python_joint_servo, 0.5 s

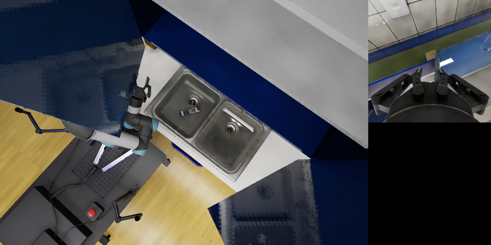R joints -248 -92 146 -311 -40 -94, 356 -19 513, 77 15 62, -33 93 18, 45. Camera 172 -429 1480, 14 11 -98, 61 -79 0
arm.servo_j([-4.328, -1.613, 2.556, -5.421, -0.694, -1.635])
arm.gripper.move(0.045)

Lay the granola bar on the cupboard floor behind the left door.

arm.servo_j([-3.870, -1.652, 2.661, -4.437, -0.805, -2.556])
